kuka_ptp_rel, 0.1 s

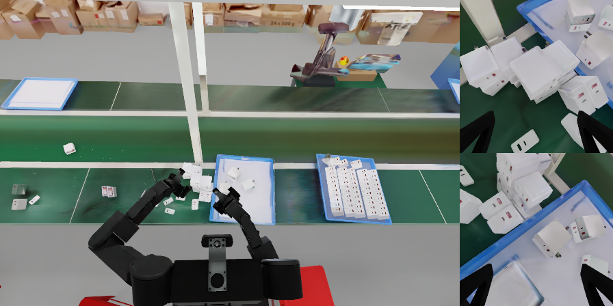R joints -14 3 26 -110 0 20 75, 426 -18 161, 66 29 -69, 64 -69 33, 86. L joints 40 -45 -52 92 57 -7 -44, 508 181 153, 53 -49 -69, -68 -74 0, 81. Camera -116 -16 1338, 57 -3 -82, -2 -100 2

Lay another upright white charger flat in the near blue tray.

R: PTP_REL {A1 -0.64, A2 -0.12, A3 0.75, A4 0.70, A5 -0.32, A6 1.32, A7 0.80}
R: GRIP(86.0)
L: PTP_REL {A1 -0.36, A2 -1.20, A3 0.54, A4 -0.28, A5 1.11, A6 -2.64, A7 1.18}
L: GRIP(82.8)
